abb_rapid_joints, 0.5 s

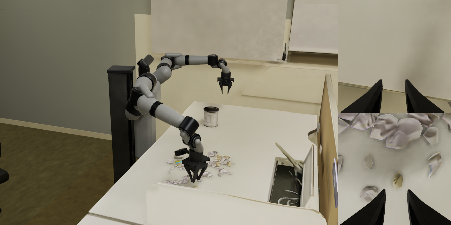R joints -65 84 -62 -65 -40 -75 -40, 337 -539 45, 0 1 -100, 66 75 0, 27. L joints -41 89 -19 -107 2 7 -94, 470 419 130, 0 -1 -100, -100 0 0, 28. Torso joints 517. Base. Camera 394 -1880 823, -12 93 -34, 99 12 0
T_ROB_R: MoveAbsJ [-65.5,84.4,-61.8,-64.7,-40.2,-74.5,-40.3], vmax, fine, tool0;
T_ROB_R: g_MoveTo 26.9;
T_ROB_L: MoveAbsJ [-41.0,88.7,-19.4,-107.5,2.0,6.8,-93.5], vmax, fine, tool0;
T_ROB_L: g_MoveTo 28.3;
Set_torso [516.9];
Set_base [0.0,0.0,0.0];

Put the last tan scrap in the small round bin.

T_ROB_R: MoveAbsJ [-65.3,84.2,-62.0,-64.9,-40.8,-73.4,-39.8], vmax, fine, tool0;
T_ROB_R: g_MoveTo 28.0;
T_ROB_L: g_MoveTo 28.4;
Set_base [-0.1,-0.1,0.0];
